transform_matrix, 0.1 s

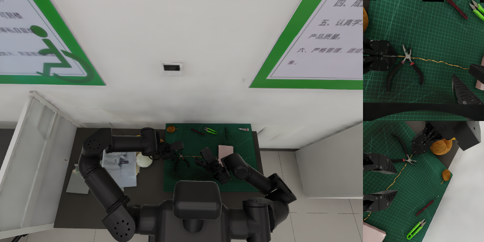R 316 -69 93, 46 33 -82, 58 -82 0, 40. L 328 87 21, 4 -28 -96, -99 -16 0, 0. Camera 71 45 1221, 39 0 -92, 2 -100 1
right matrix: 0.670 0.579 0.465 0.316 0.472 -0.815 0.335 -0.069 0.573 -0.005 -0.820 0.093; gripper: 0.040
left matrix: 0.150 -0.988 0.042 0.328 -0.947 -0.156 -0.280 0.087 0.283 0.002 -0.959 0.021; gripper: 0.000

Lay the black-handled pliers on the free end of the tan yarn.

right matrix: 0.682 0.556 0.474 0.320 0.454 -0.831 0.322 -0.083 0.573 -0.004 -0.819 0.102
left matrix: 0.150 -0.988 0.041 0.328 -0.948 -0.156 -0.279 0.087 0.282 0.003 -0.959 0.021
